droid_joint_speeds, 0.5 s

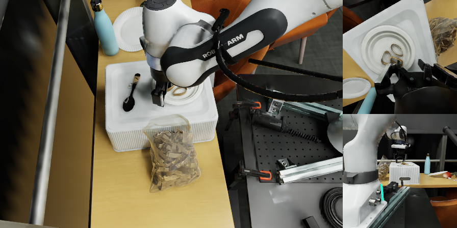R joints 5 26 -14 -110 14 135 -3, 621 -65 174, 0 8 -100, 25 96 8, 68. Camera 568 359 879, 3 -45 -89, -100 -6 -1

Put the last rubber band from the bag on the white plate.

[-0.07, -0.03, 0.08, -0.03, -0.09, -0.05, -0.61, 0.23]
